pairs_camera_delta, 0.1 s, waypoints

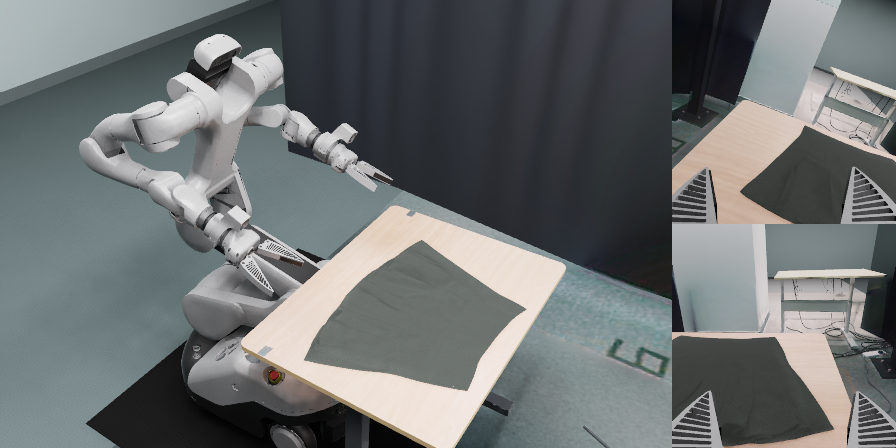R -128 132 1690, 80 56 -20, -52 50 -69, 119. L 137 -121 2031, 79 56 -24, -42 20 -89, 118. Base. Camera 1227, 0 -83 -56

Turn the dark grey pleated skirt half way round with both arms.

R: position x=+0 y=+0 z=+0 rotation rx=+0.0 ry=+0.0 rz=+0.0 | L: position x=+0 y=+0 z=+0 | base forward=+9 left=-2 turn_left=+0.0
